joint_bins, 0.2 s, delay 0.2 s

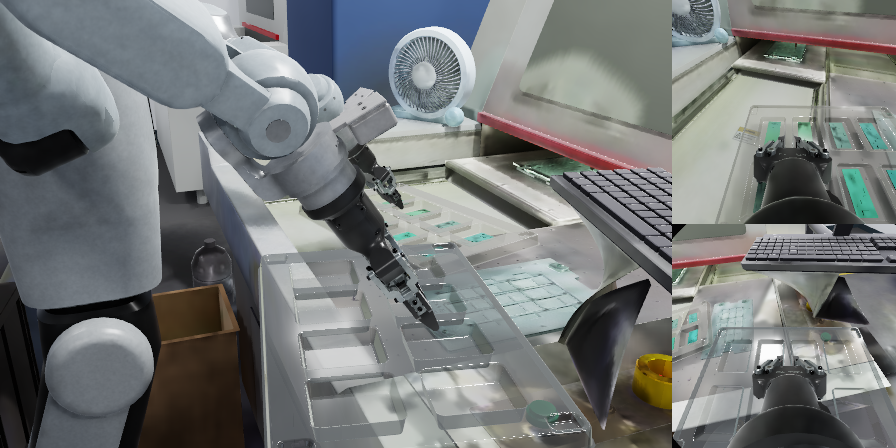R joints -37 -46 -8 137 139 -16 20, 359 -398 198, 56 -10 -82, -19 -98 -1, 21. L joints 144 46 -104 -109 -138 -2 -71, 580 177 105, 61 14 -78, 25 -97 3, 21. Camera 67 -944 555, 30 88 -37, 95 -33 -1

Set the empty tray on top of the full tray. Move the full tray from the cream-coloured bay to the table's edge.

122 131 140 131 136 132 138 0 130 141 126 135 125 122 122 0
